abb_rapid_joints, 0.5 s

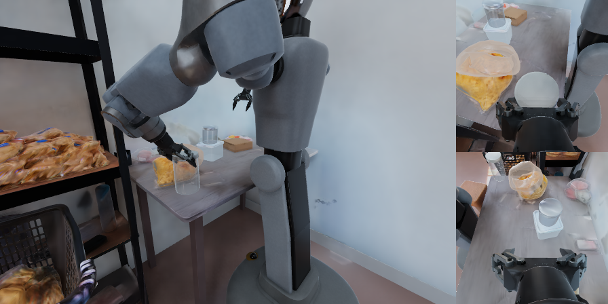R joints 70 24 -99 99 49 -20 -71, 430 -219 275, 0 50 -87, 100 0 0, 102. L joints 149 -35 -102 -118 -32 -2 72, 190 343 143, 15 -63 -77, -97 -25 2, 88. Camera -383 712 397, 67 -68 -30, -72 -70 0
T_ROB_R: MoveAbsJ [69.8,23.8,-98.8,98.9,49.1,-19.6,-70.5], vmax, fine, tool0;
T_ROB_R: g_MoveTo 102.3;
T_ROB_L: MoveAbsJ [149.3,-34.8,-102.4,-118.3,-32.5,-2.1,72.3], vmax, fine, tool0;
T_ROB_L: g_MoveTo 88.3;

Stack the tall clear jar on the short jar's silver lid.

T_ROB_R: g_MoveTo 103.2;
T_ROB_L: MoveAbsJ [150.6,-32.2,-124.8,-128.1,-43.4,14.1,81.0], vmax, fine, tool0;
T_ROB_L: g_MoveTo 69.7;
